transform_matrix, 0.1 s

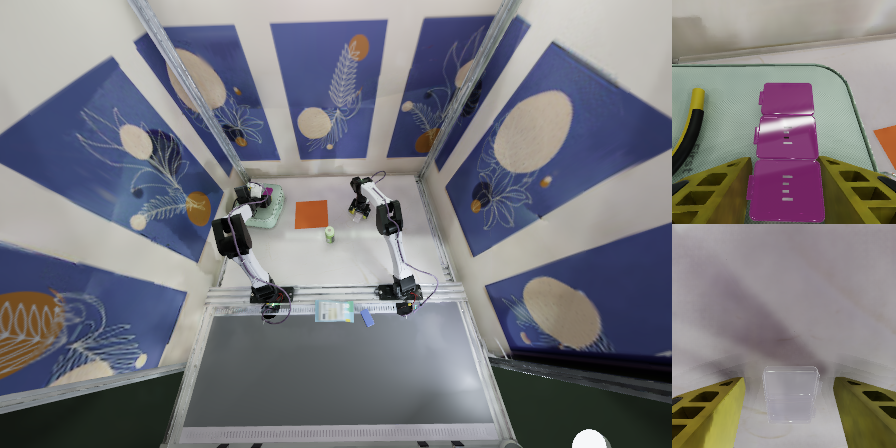R 440 -141 7, -8 4 -100, -46 -89 0, 61. L 514 393 103, 79 -15 -59, -17 -98 1, 41. Camera -166 -16 942, 51 1 -86, -2 -100 -2
right matrix: 0.886 -0.458 -0.080 0.440 -0.456 -0.889 0.042 -0.141 -0.090 0.000 -0.996 0.007; gripper: 0.061
left matrix: 0.582 -0.174 0.795 0.514 -0.091 -0.985 -0.149 0.393 0.808 0.014 -0.588 0.103; gripper: 0.041

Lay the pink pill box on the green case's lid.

right matrix: 0.888 -0.452 -0.085 0.441 -0.451 -0.892 0.037 -0.142 -0.092 0.005 -0.996 0.001; gripper: 0.062
left matrix: 0.581 -0.173 0.795 0.514 -0.090 -0.985 -0.148 0.393 0.809 0.014 -0.587 0.103; gripper: 0.000
